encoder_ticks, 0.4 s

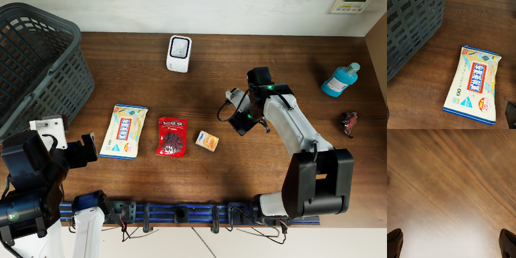R joints 7 89 60 -52 -3 -34, 298 -202 97, 16 8 -98, 67 -74 5, 76. L joints 15 29 53 -66 4 3, 167 280 256, 73 14 -67, 19 -98 1, 95. Camera -29 -26 843, 37 -1 -93, 1 -100 1
2124,3055,2736,1454,2009,1663,76,2219,2374,2648,1299,2089,2081,95

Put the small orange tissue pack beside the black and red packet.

2266,3067,2699,1476,1994,1653,76,2219,2374,2648,1299,2089,2081,96
